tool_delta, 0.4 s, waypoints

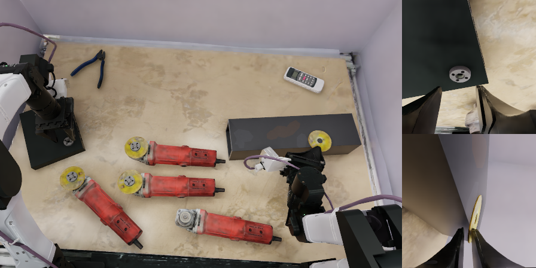R 333 739 286, 25 30 92, 8 -95 29, 9. L -386 759 334, 0 100 0, 99 0 16, 46. Camera 822, 2 91 41, 100 -2 0

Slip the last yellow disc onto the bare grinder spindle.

R496501503500498499501 L500500500500500500499
